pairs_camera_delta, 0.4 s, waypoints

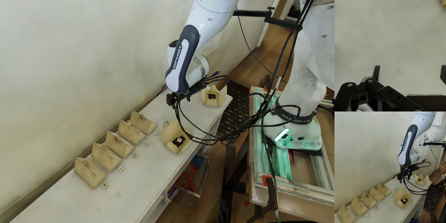R 72 -36 960, 9 64 77, -85 45 -27, 88. Camera 764, 0 -66 -75

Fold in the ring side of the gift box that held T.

position x=+88 y=-54 z=+6 rotation rx=+1.5 ry=+25.1 rz=+19.1 grip=+1
